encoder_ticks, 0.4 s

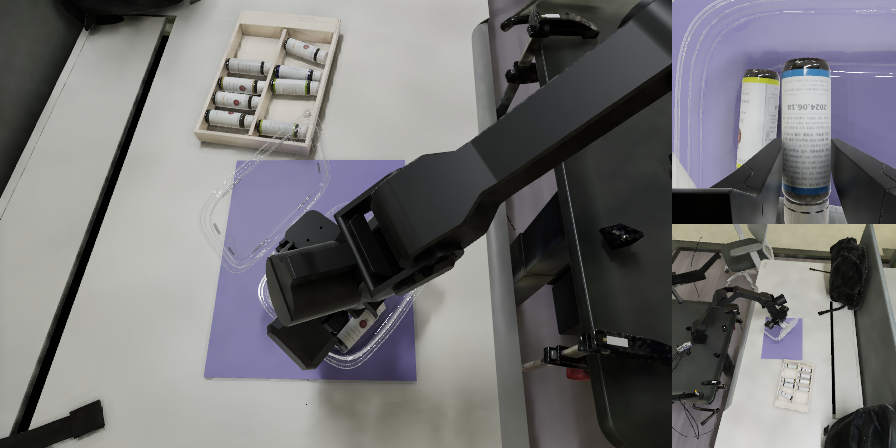R joints 26 135 96 -33 13 60, 473 185 50, 37 -8 -93, -57 -81 -15, 22. Camera 437 349 577, 5 -45 -89, -100 -7 -2
2341,3586,3144,1667,2199,2735,22

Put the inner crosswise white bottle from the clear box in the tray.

2339,3455,3178,1554,2226,2597,17
